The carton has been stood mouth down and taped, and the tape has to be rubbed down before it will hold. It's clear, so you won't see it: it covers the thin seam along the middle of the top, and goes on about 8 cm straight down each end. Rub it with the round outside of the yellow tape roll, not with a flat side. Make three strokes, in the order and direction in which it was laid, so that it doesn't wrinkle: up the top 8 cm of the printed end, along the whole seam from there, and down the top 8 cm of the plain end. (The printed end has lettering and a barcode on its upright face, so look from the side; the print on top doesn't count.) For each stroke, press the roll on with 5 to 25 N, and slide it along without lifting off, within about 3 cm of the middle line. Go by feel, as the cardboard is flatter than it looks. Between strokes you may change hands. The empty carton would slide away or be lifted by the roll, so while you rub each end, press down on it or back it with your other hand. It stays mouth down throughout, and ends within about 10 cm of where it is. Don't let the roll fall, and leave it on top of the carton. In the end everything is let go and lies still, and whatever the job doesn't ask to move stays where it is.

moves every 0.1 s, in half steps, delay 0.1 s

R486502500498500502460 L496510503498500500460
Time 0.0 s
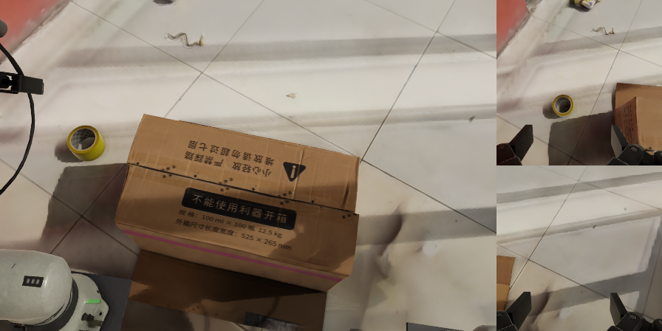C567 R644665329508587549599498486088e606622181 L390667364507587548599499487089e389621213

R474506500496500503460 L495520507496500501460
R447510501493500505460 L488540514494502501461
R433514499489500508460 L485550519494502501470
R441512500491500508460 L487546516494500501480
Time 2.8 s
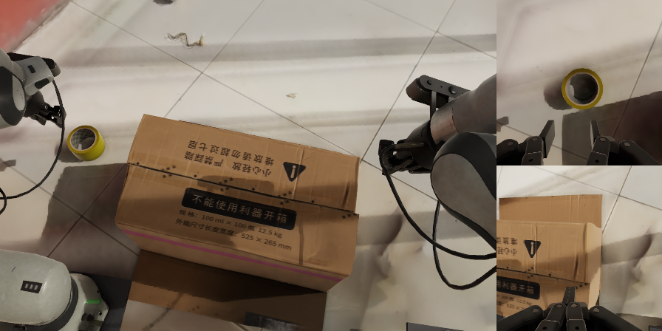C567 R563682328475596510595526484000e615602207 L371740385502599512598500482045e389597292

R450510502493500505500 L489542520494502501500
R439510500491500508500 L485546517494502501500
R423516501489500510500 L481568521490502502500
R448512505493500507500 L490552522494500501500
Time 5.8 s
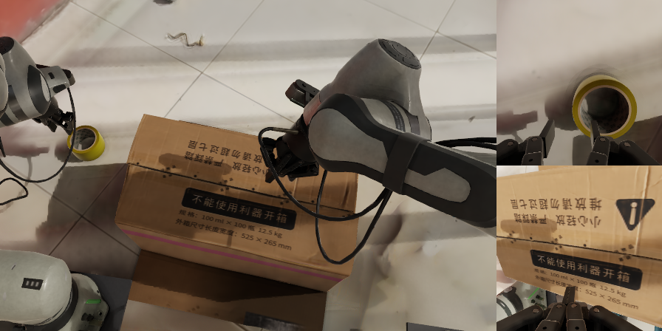C567 R509693328454587485588542476000e606595246 L365765393500600499598500480045e391612324

L503554506
L503558506
L501548506
L501538504
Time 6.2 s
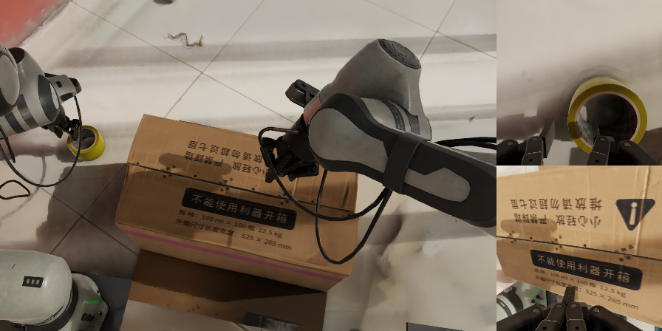C567 R509693328454587485588542476000e606595246 L365775393499600499598500480045e391617330

L501530504502502498500
L501526504
L499520504
L500518502
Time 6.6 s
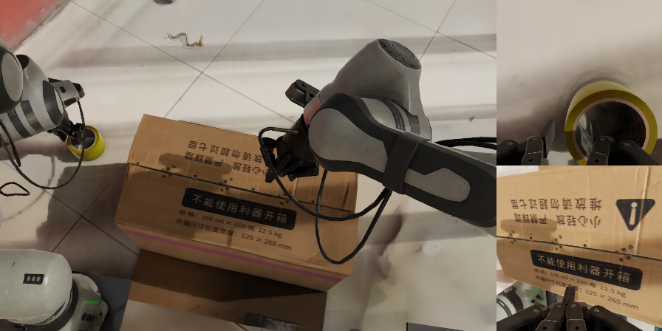C567 R509693328454587485588542476000e606595246 L365781393500600499598500479045e389621333

L502518502
L500518502
L498514502
L498510502
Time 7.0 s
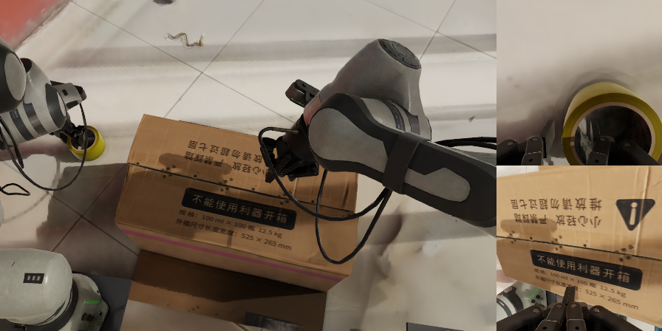C567 R509693328454587485588542476000e606595246 L366784393500600499598500479045e389623335

L500510502
L500510502
L500508502
hold
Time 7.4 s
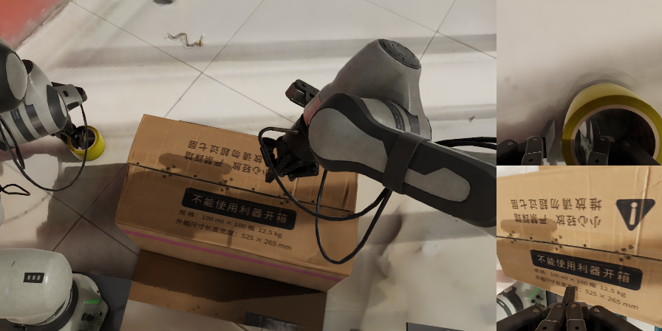C567 R509693328454587485588542476000e606595246 L366785394500600499598500479045e389624336

hold
hold
R488504502 L498502500502500500460
R477506506502500500500 L498502500502500500460
R453514512506502499500 L500502500500500500460
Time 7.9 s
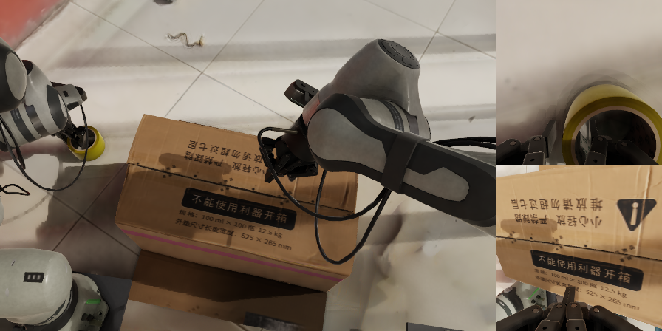C567 R508693328454587485587542476000e605595247 L365785394500600500598500479037e388624336

R438518517510502496500 L502500500500500500469
R453514510508502497500 L502500502500500500478
R455514512506502497500 L498500500500498500485
R452514516508502497500 L498498500500500500485
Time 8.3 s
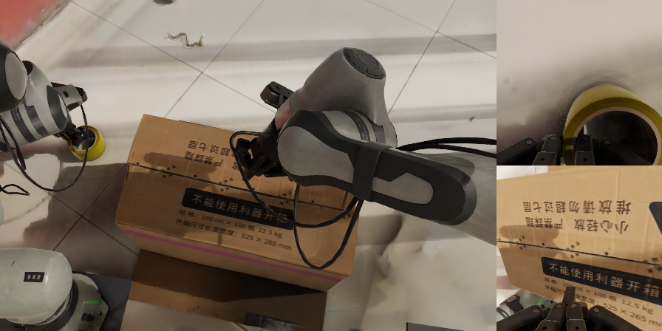C567 R498696331454588490588542477000e602596254 L366785394501600500598500479015e388624336

R428520518510502496500 L498498500500500500485
R449516513506502499500
R458512515506502499500 L500492500
R450512515510502496500 L500484500
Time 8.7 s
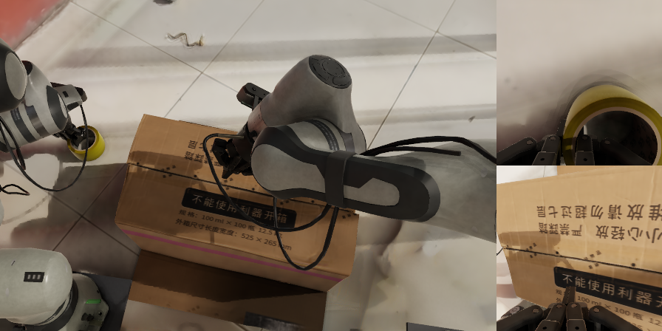C567 R487700334455589495588543478000e597599262 L365785394500600500598500479015e388624336

R426520517512502496500 L502478498
R449518513508502497500 L501482496
R458516517506504499500 L507474491
R450516517508504497500 L510462484498500500490
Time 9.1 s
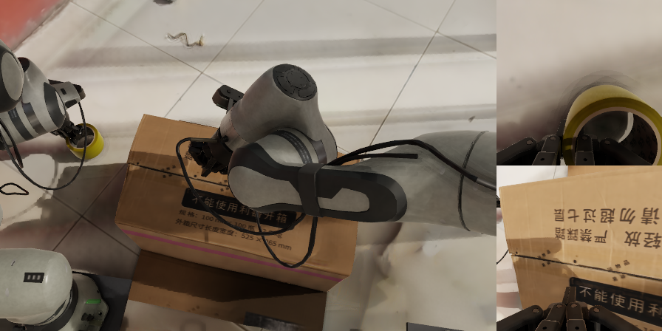C567 R476703337456590501588543480000e592603270 L366782394501600500598499479015e389621334

R429526514510502496500 L515450481
R444532516508502497500 L523448470494498499490
R465530518506502499500 L530452460492498499490
R471528511506502499500 L533452456494498499490
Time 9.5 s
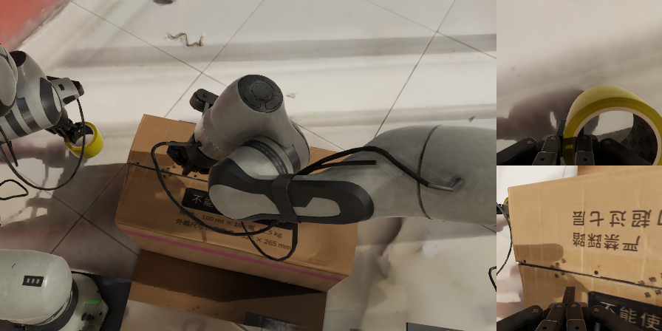C567 R465709339458590506588543481000e585608276 L369773389501600498598498480015e391614327

R479526506 L535454454494498499490
R488524504 L536462447491498497490
R497522505 L540464449492498499490
R496516503 L527472465
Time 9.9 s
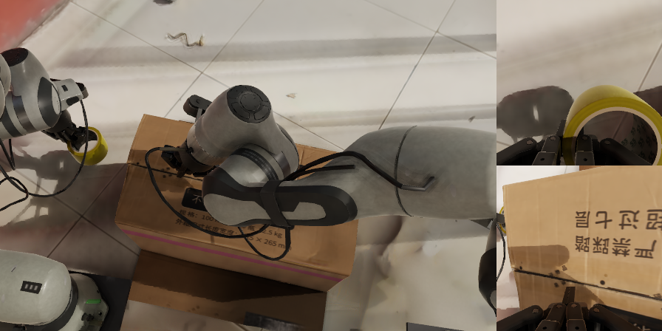C567 R461714340458590507588543481000e582611278 L377764380503600492598496481015e394607317

R496512501 L526472461496498499490
R500508502 L531470456493498497490
R500512502 L542462448491498497490
R500510500 L530470462
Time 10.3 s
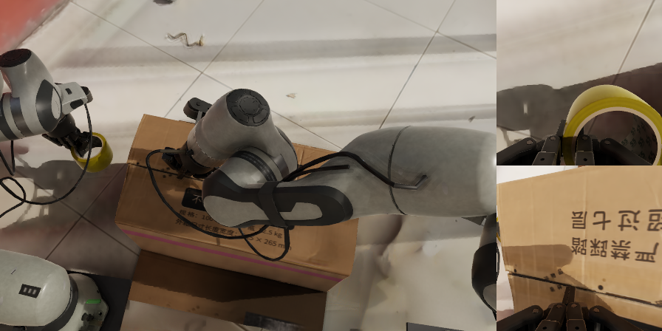C567 R461717340458590507588543481000e581612279 L384759372504599488598494483015e394602308

R500508500 L524474461496500499490
R502504500 L529472457494498499490
R502506500 L542464448492498499490
R500506500 L531470464
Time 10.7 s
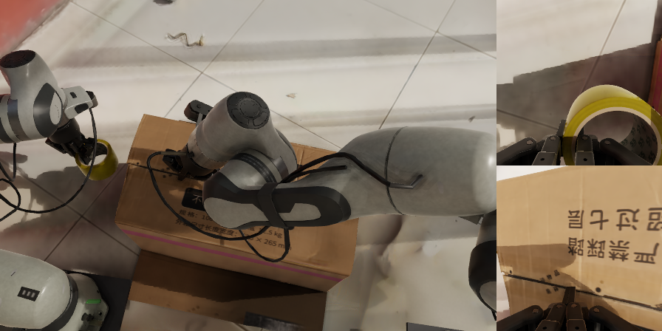C567 R461719340458590508588543481000e581613280 L390753363505599484598492484015e393598298

R500506500 L522480472496498499490
R502508498 L518484475
R502510498 L522480474496500499490
R502510498 L519482479
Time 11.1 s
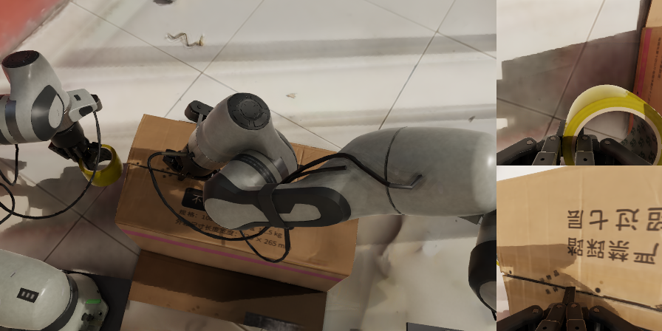C567 R461719340458590508588543481000e581613280 L395748357506598481599491485015e392596291

R502510498 L513488482498500498490
R502512498 L510492488
R502512498 L510492488498498498490
R504512497 L511490490
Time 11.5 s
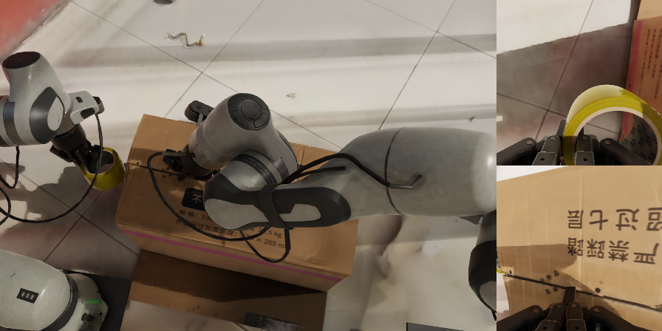C567 R461719340457590508588543481000e581613280 L397746354507598480598490486015e391595286

R504512497 L512490488
R504514497 L512492488498500500490
R504514497 L507494491
R504514497 L502498498
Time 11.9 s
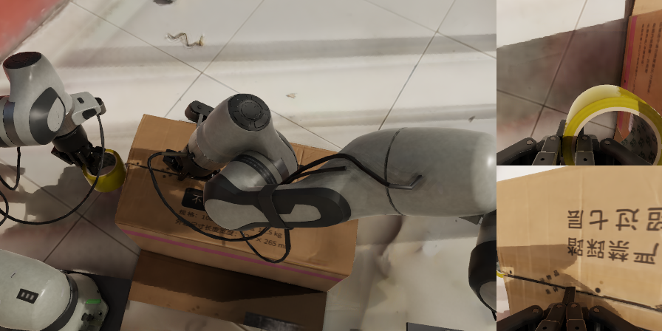C567 R461719340457590508588543481000e581613280 L399745352507597479599490486015e391595284

R504514497
R504514497
R504514497
R504514497
R504514497
R504514497
R504514497
R504514497
R504514497
R504514497
R504514497
R504514497
R504514497 L506500499
R504516497 L510500498
R505520495 L520498497
R505522495 L526498498
